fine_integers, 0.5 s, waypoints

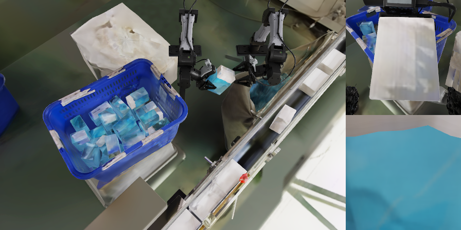R 375 -89 117, 13 88 -45, 98 -6 17, 67. L 374 13 179, -1 -94 -33, -99 6 -14, 84. Camera 1169 -313 1303, -46 1 -89, 1 100 0
37455,-8895,11677,-15614,-16321,-11297,6695,37381,1347,17889,13529,-15874,11134,8353

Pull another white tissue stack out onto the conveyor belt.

37457,-8903,11661,-15606,-16315,-11303,2628,36952,-792,18341,13495,-16059,11445,8390
